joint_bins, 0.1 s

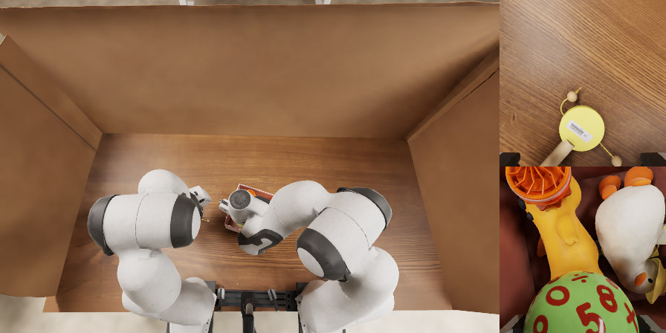R joints 15 16 26 -150 -25 163 138, 293 59 110, 1 0 -100, -48 -88 0, 56. L joints -9 13 9 -162 -31 169 41, 323 282 76, -8 -6 -99, 57 -82 0, 78. Camera 25 13 1223, 42 2 -91, 2 -100 -1

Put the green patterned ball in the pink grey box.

130 130 126 128 126 129 130 50 128 128 128 128 128 128 128 254
